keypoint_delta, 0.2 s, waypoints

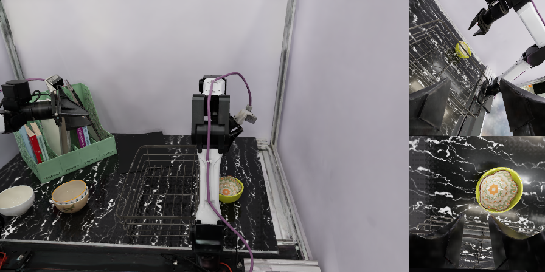R 72 555 906, 43 90 3, 19 -6 -98, 38. L -380 407 864, 93 5 36, 27 -77 -59, 74. Camera 732, 0 48 88, 100 0 0

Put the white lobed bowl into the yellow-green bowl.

R501503502504498504505498495 L500500500499503502501496497
